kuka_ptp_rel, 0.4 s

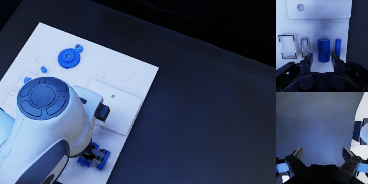R joints 0 -41 0 -154 0 111 44, 322 -254 298, -3 0 -100, -100 0 3, 85. L joints -9 -9 -8 -171 -4 161 -54, 301 161 68, -1 0 -100, -8 -100 0, 42. Camera 196 -13 787, 37 13 -92, 33 -94 0

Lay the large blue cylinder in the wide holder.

L: PTP_REL {A1 -0.08, A2 0.03, A3 0.17, A4 0.00, A5 0.09, A6 0.07, A7 -0.02}
L: GRIP(42.2)
